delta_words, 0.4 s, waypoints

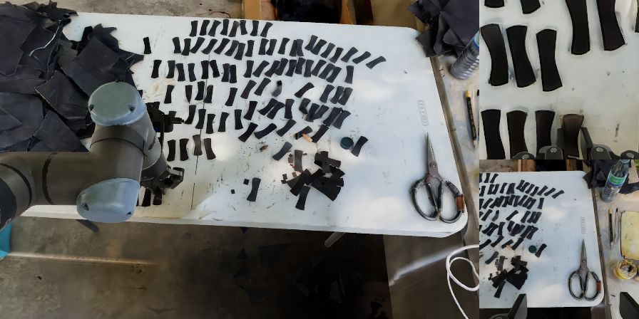R 373 340 210, 3 87 49, 100 0 -6, 88. L -178 729 281, 0 100 -4, 100 0 -6, 19. Camera 753, 0 90 44, 100 0 0

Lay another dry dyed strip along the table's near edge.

L right 1 down 9 tipaway 0 open 13
